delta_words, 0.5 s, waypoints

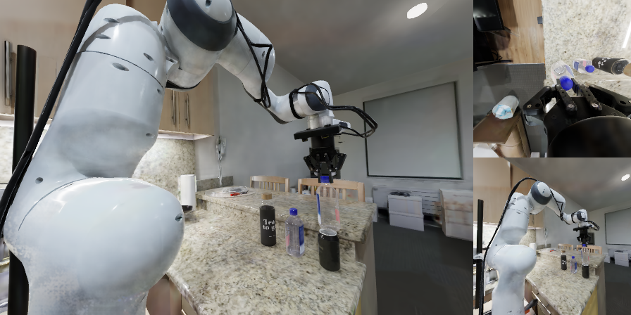R 314 79 562, 1 100 -4, -71 4 71, 31. Camera 387, 0 -2 100, 100 4 0

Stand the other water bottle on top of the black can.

R down 5 away 2 tipaway 2 ccw 1 tipleft 1 close 31
